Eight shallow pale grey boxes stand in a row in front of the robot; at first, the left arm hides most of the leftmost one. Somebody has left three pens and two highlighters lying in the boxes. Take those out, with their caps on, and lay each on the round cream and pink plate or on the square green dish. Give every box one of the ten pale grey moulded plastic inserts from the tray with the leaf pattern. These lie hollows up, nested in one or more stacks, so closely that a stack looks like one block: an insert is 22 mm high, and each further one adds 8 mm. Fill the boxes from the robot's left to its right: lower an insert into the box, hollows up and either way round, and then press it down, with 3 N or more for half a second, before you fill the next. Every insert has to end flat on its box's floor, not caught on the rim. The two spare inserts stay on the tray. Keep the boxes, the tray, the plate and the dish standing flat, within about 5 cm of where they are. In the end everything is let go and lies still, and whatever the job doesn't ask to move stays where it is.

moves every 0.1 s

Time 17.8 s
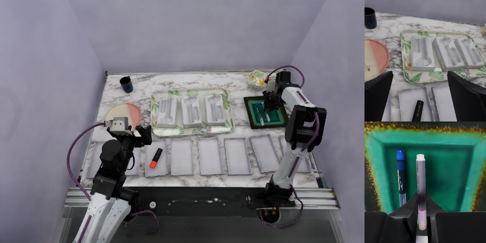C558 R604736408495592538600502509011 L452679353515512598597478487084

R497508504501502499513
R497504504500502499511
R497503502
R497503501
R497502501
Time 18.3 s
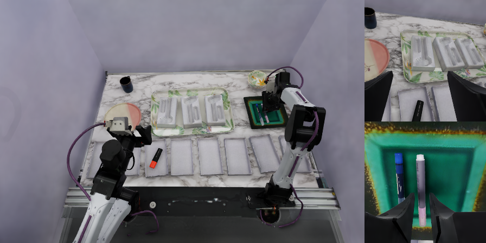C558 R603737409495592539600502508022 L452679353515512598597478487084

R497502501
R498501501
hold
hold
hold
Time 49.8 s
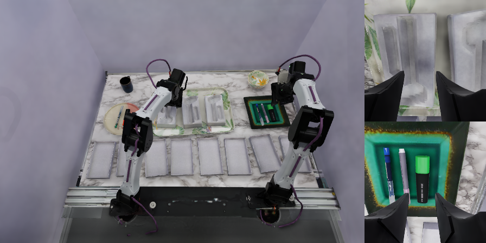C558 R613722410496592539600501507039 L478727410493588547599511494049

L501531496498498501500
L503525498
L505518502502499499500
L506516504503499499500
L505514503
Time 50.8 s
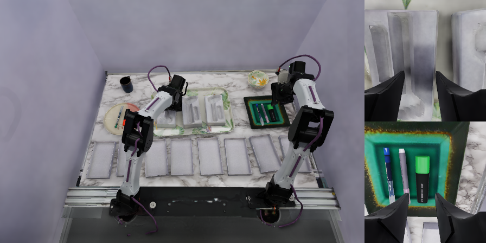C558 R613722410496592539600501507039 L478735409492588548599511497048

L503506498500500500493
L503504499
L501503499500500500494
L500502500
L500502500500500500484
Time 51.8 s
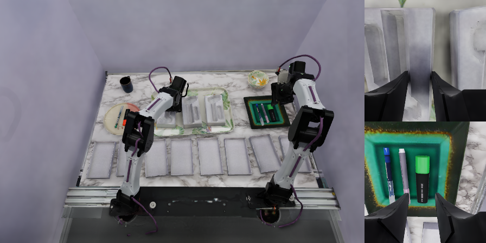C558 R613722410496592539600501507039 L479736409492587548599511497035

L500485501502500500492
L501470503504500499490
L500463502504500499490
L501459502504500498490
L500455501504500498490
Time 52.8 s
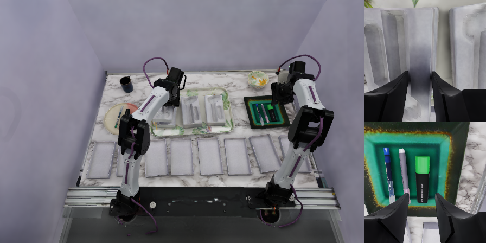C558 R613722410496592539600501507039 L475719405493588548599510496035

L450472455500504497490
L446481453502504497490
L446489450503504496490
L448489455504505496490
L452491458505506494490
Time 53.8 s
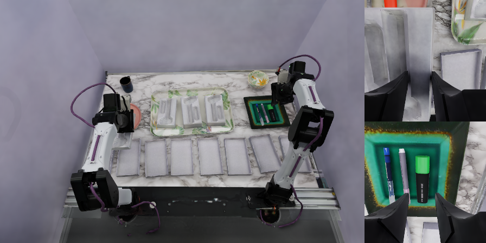C558 R613722410496592539600501507039 L431710366502586550600498500035

L453505459514510481490
L454511461513509483490
L467524468510509486490
L479533472507510489490
L494534480505511491490
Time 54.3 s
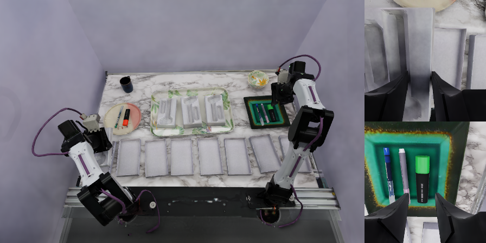C558 R613722410496592539600501507039 L407715348510580559598482508035

L501530488505510493490
L504517498506509495490
L505508503507508497490
L506503506506507497490
L507502506505505496490
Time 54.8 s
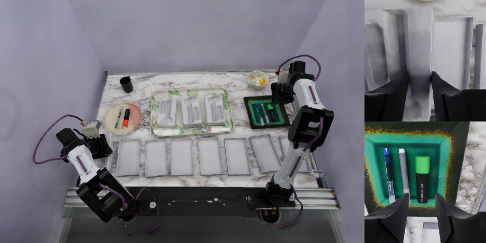C558 R613722410496592539600501507039 L406722344515579559598480502035

L507503505505504495490
L508503504504504495490
L507503504504504496490
L506501503503503497490
L504499502502502498490
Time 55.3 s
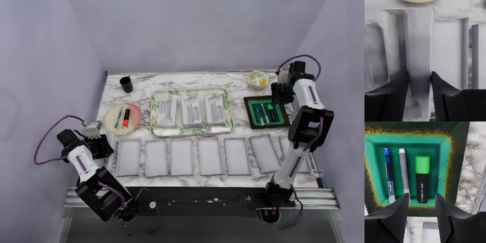C558 R613722410496592539600501507039 L408723345520577561597476498035

L502499501
hold
hold
hold
hold
L495505499498497506490
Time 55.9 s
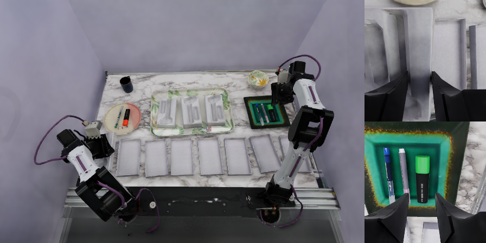C558 R613722410496592539600501507039 L408722345521576561597476497035

L491511499496495512490
L487515495496495513490
L483514491497495513490
L482514489497496509490
L484517488495497506490
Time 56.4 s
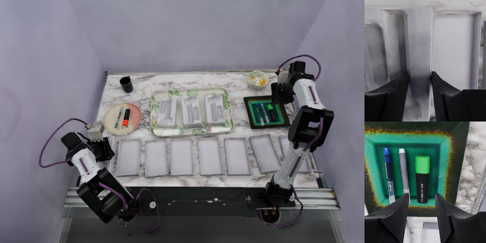C558 R613722410496592538600501507039 L406728343514579559598483500035

L490516485493498503490
L496516483491499501490
L499515482490499501490
L500515481489499501490
L493509485489498502490
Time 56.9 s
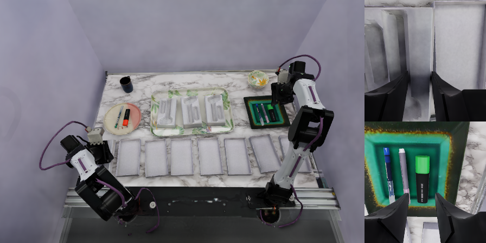C558 R613722410496592538600501507039 L405732340514582556599483500035

L486503490489498504490
L484502491489498504490
L483499494490498504490
L482499495491499505490
L482500495492500504490
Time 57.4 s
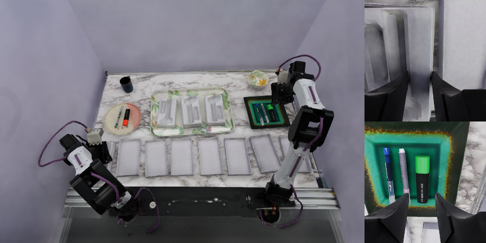C558 R613722410496592538600501507039 L402735339514586548598482502035

L480499495493499505490
L478498494494499505490
L473495499498499509490
L468494503500498512490
L479501499499499509490
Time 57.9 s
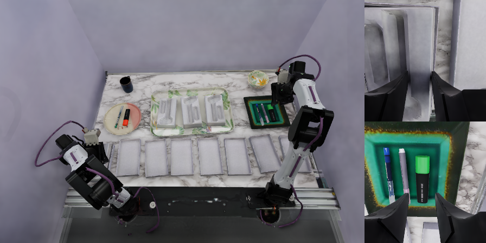C558 R613722410496592538600501507039 L398736338513588547599484502035

L489508494497499506490
L492504494498499506490
L493500494499499507490
L493498495499499507514
L493498495499498507512
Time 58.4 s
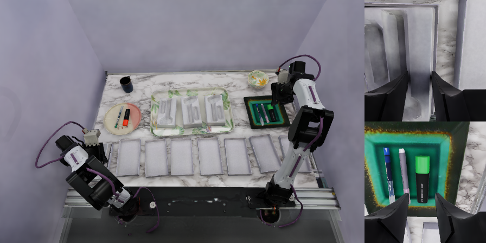C558 R613722410496592538600501507039 L397736338510587548599488502041

L491491497499498506510
L489484499499498506500
L493482502499498505492
L497481505499498505492
L504491498497498502484
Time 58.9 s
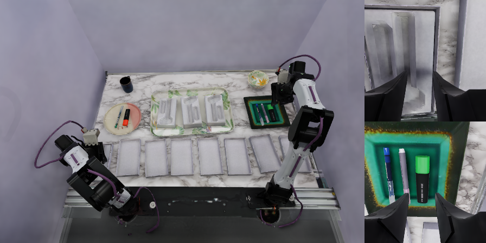C558 R613722410496592538600501507039 L396735338508587549599490502038

L510502490494498499484
L506509492495497499484
L501514495495497500484
L499514497496497501486
L496512499497498502490
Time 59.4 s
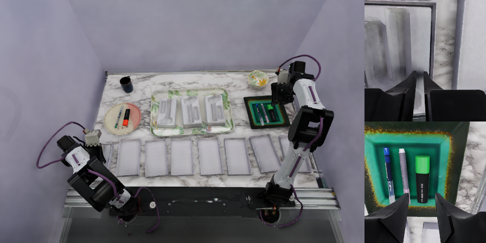C558 R613722410496592538600501507039 L397736337509588547599489502009

L499513497496498501500
L503515494495498499500
L506518492495499497500
L509521490495499496500
L509521490495500496500
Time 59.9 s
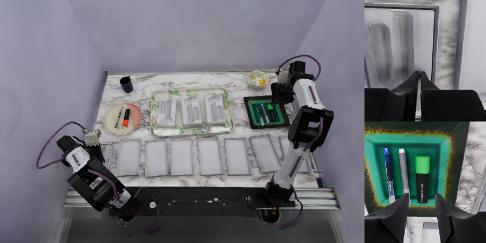C558 R613722410496592538600501507039 L397737338508587549599490503005

L510522490496500495500
L510521490495501495500
L510521491495501496500
L509520491494501496500
L509520491494501496500
L510520491494501496500
L509519491494501497500
L509519491494501497500
L509519491494501497500
L502493497498500500500
L495466503502499503500
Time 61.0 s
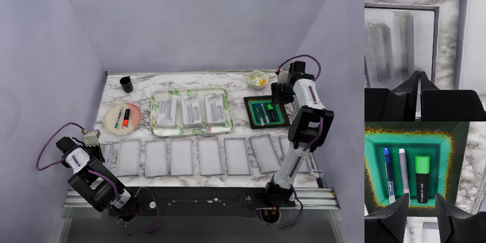C558 R613722410496592538600501507039 L397736338508586550599489503005

L508457512500499503505
L520448522499498505505
L540454540501498507510
L552467549502496507507
L556482552500493505511
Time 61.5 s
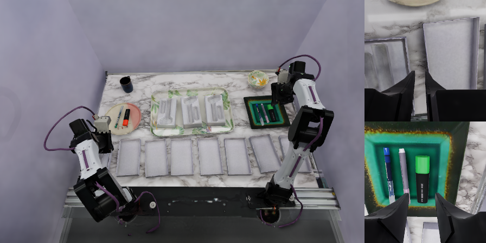C558 R613722410496592538600501507039 L411724350510585551600493493017

L553488556499489506507
L549490556499488506512
L548491557500488506508
L547491556501488507512
L548490555502489507507
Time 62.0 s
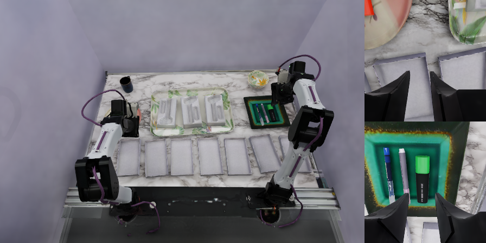C558 R613722410496592538600501507039 L437725368508589544599495491033

L549486559504490508512
L550483562505490508508
L551483563505491509511
L551485561504491509506
L550496556503492509505
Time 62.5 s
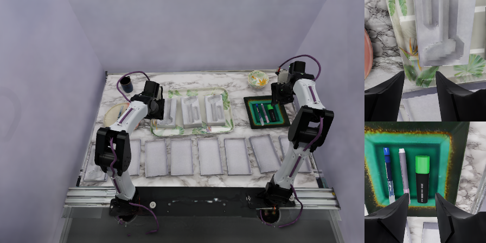C558 R613722410496592538600501507039 L461724392504589546599501490048

L548504551502492509500
L540509542502492509500
L533510536502492509500
L520504525503493508500
L510497519503493507500
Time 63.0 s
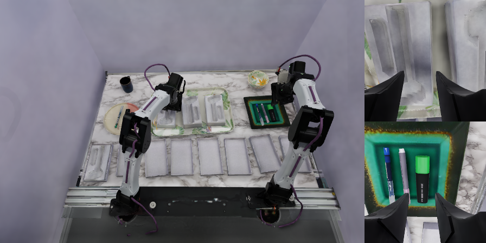C558 R613722410496592538600501507039 L478731407499590544599506490049

L501492510504493506500
L497488508504494505500
L496488505504494505500
L497488505504495504500
L497489505505495504500
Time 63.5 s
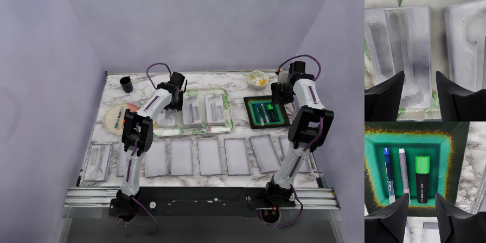C558 R613722410496592538600501507039 L479732408497590544599507493049

L497490505504496504500
L498491505504496504500
L498491504504497503500
L498496503502498502500
L497500500
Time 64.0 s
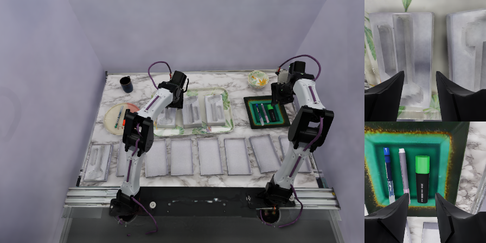C558 R613722410496592538600501507039 L479729409492588547599511496049

L498501500
hold
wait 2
L499511499
L499521498
L499529498
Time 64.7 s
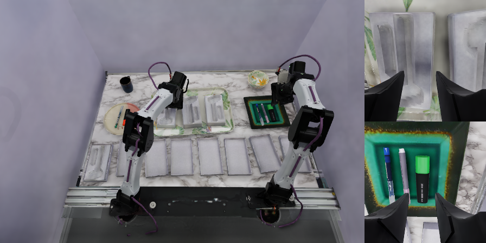C558 R613722410496592538600501507039 L478731409491588547599512497049

L498533497
L500522500
L501514503
L501509503
L500508501
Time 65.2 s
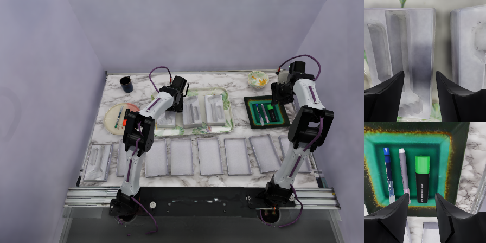C558 R613722410496592538600501507039 L478736409492588547599511497049

L499509499500500499495
L499509498500500500495
L499508498500500500493
L500503500
L500500501501500499494
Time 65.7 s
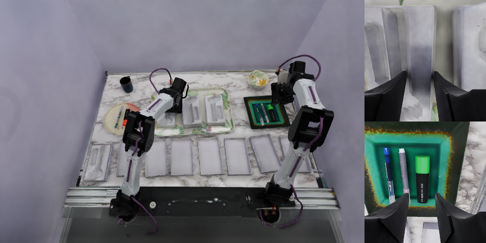C558 R613722410496592538600501507039 L478738408491588547599512497042

hold
L500500499500500500484
L500500498499501500484
L500501497499501500484
L499500497499500500484
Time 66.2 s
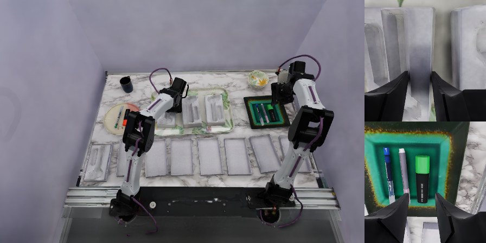C558 R613722410496592538600501507039 L478738409492587548599511497035

L500500497499500500492
L500500497498500500492
L500482499501501499492
L501463501504501498490
L501457500504501498490
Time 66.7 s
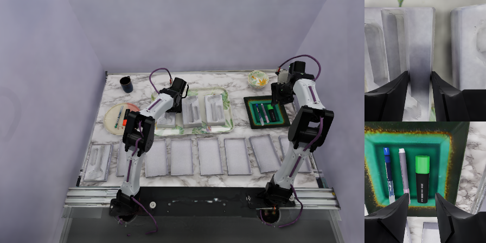C558 R613722410496592538600501507039 L478738409492588548599511497035

L501452500504500498490
L501445503505500497490
L502441505506500497490
L494435498506500497490
L486431491505499497490
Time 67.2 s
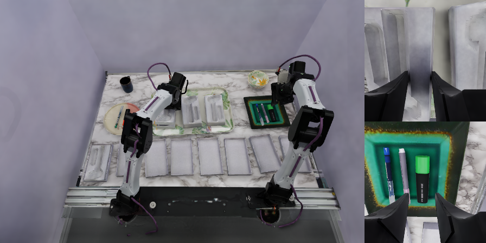C558 R613722410496592538600501507039 L478728407492588547599511496035

L478436473503501497490
L474443460501502497490
L467460446502502497490
L463477437503501497490
L459491433504500497490
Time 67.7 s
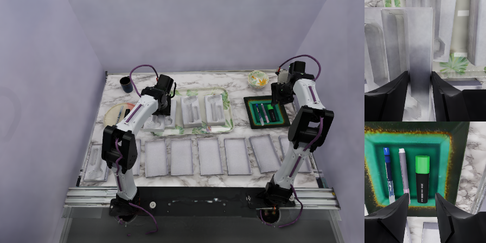C558 R613722410496592538600501507039 L465716386494589544600508498035

L459493438506499497490
L466493444507501493490
L473495446507503491490
L476500452511503483490
L477504457515502477490
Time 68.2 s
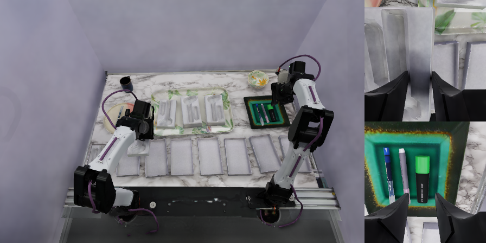C558 R613722410496592538600501507039 L449719358500589546600499502035

L476505470518500477490
L479501482520500479490
L490501495516503486490
L497504500511506492490
L503500505508507497490
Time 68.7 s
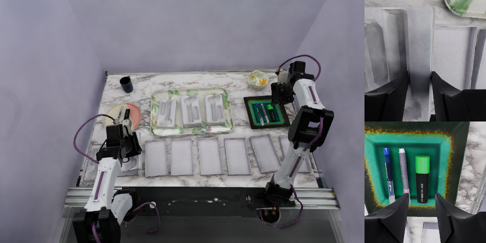C558 R613722410496592538600501507039 L440725346512581558597479509035

L506496508506507498490
L504491510507505499490
L503489511507504500490
L502490510506504500490
L502491509505503500490
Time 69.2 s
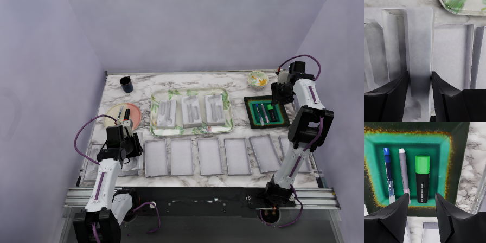C558 R613722410496592538600501507039 L441725347515579559597477505035

L501492508504503500490
L501493507503502500490
L500494505
L500495504
L500495503
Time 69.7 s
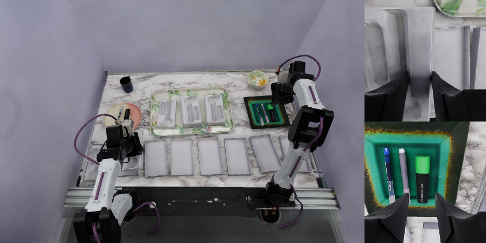C558 R613722410496592538600501507039 L441724348517578561597477502035

L499496503
L499496503
L499498501
L500499500
hold
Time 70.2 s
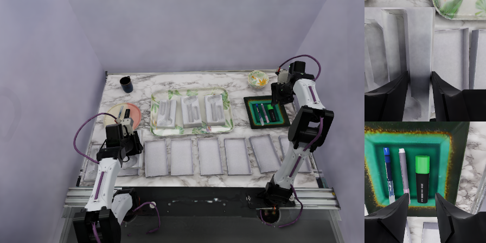C558 R613722410496592538600501507039 L441723349517577561597477502035

hold
L497508499498496505490
L493516499495493509490
L488518497496491509490
L485519494497490507490
L488518490499494503490
L495519485498499501490
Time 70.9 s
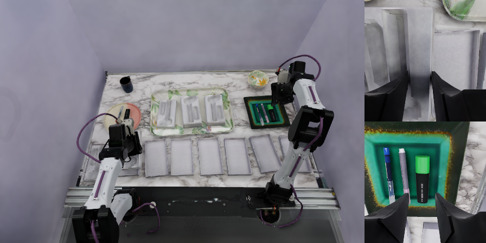C558 R613722410496592538600501507039 L439726349509579561598484506035

L498521480494500500490
L500523476491501500490
L501527475488501499490
L500531472485501499490
L499521480487501499490
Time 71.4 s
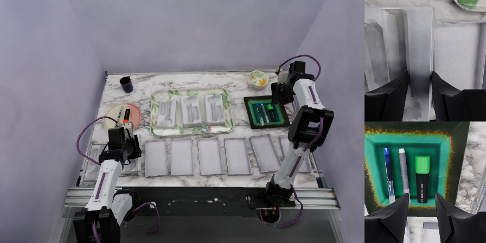C558 R613722410496592538600501507039 L438729346509581558598484507035

L498512488489501499490
L497510490490501499490
L495508491491501499490
L492509490491501500490
L491509490492501500490
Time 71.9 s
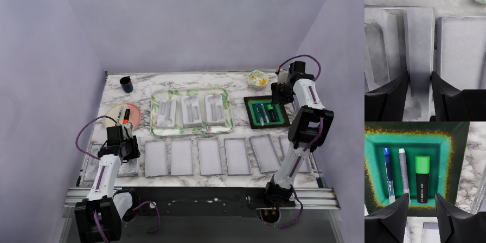C558 R613722410496592538600501507039 L436732344510586550598484508035

L488508490493501501490
L485507490495501502490
L481504495498499506490
L477502500500498509490
L487509495499500509490
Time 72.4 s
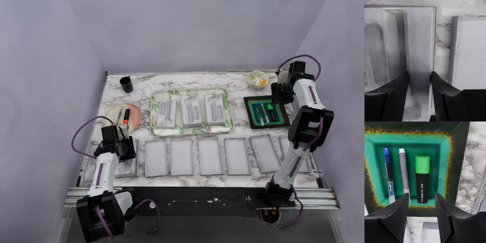C558 R613722410496592538600501507039 L431733344507587549599487509035

L494516488497501509490
L498517487497500507490
L500518486496498505490
L500515488497497503514
L500513489497497503512
